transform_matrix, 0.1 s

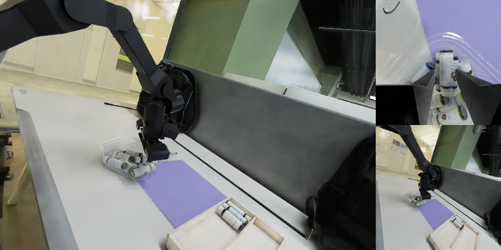R 507 97 53, 28 8 -96, -29 -94 -17, 33. Camera 131 -315 329, 76 61 -24, 65 -68 34
matrix: 0.914 -0.295 0.277 0.507 -0.328 -0.941 0.082 0.097 0.237 -0.166 -0.957 0.053; gripper: 0.033

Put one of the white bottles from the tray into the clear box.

matrix: 0.914 -0.295 0.280 0.493 -0.329 -0.940 0.083 0.095 0.239 -0.168 -0.956 0.110; gripper: 0.060
